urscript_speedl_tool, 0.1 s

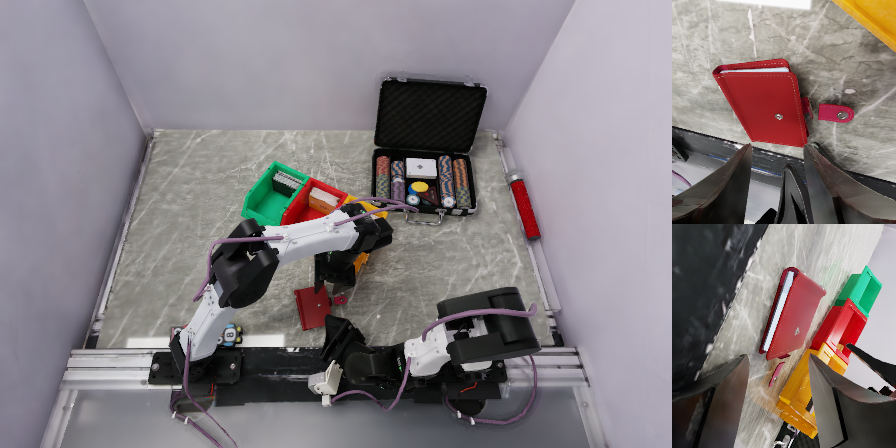R 15 929 265, -71 50 50, -42 -87 27, 50. L -3 889 353, -31 95 2, 95 31 2, 43. Camera 960, 2 86 51, 100 -2 0

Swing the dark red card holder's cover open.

speedl(in_tool([0.000, 0.000, 0.000, 0.00, 0.00, 0.00]), a=5) # right
rq_move(105) # right
speedl(in_tool([-0.001, 0.010, 0.008, 0.04, 0.00, -0.21]), a=5) # left
rq_move(123) # left
